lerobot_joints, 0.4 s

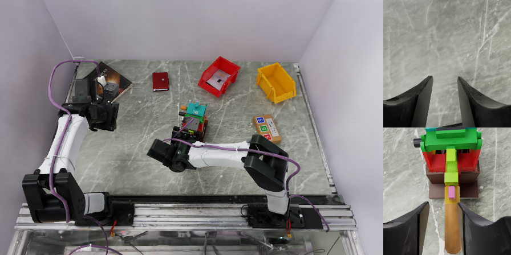R joints 70 112 76 -35 64 73, 269 23 95, 89 -18 -42, -22 -97 -7, 42. L joints 4 73 60 -45 9 15, 297 303 150, 54 -14 -83, -24 -97 0, 37. Camera -200 28 953, 52 -3 -85, 0 -100 3
{"right_j1.pos": 69.6, "right_j2.pos": 111.7, "right_j3.pos": 76.1, "right_j4.pos": -35.1, "right_j5.pos": 63.6, "right_j6.pos": 72.8, "right_grip.pos": 46, "left_j1.pos": 3.7, "left_j2.pos": 72.7, "left_j3.pos": 60.3, "left_j4.pos": -45.0, "left_j5.pos": 9.4, "left_j6.pos": 15.1, "left_grip.pos": 41}

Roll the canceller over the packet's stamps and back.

{"right_j1.pos": 68.7, "right_j2.pos": 112.2, "right_j3.pos": 76.0, "right_j4.pos": -36.4, "right_j5.pos": 65.6, "right_j6.pos": 70.9, "right_grip.pos": 47, "left_j1.pos": 3.7, "left_j2.pos": 72.7, "left_j3.pos": 60.3, "left_j4.pos": -45.0, "left_j5.pos": 9.4, "left_j6.pos": 15.1, "left_grip.pos": 42}
